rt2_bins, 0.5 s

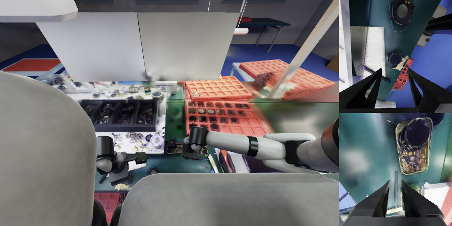R 342 -33 27, 2 7 -100, 98 -19 1, 27. L 237 256 77, -1 1 -100, -94 -35 0, 61. Base. Camera 66 60 634, 69 0 -72, 0 -100 0

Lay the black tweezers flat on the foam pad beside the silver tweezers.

0 130 124 117 122 128 127 175 126 126 113 128 129 128 84 128 128 128
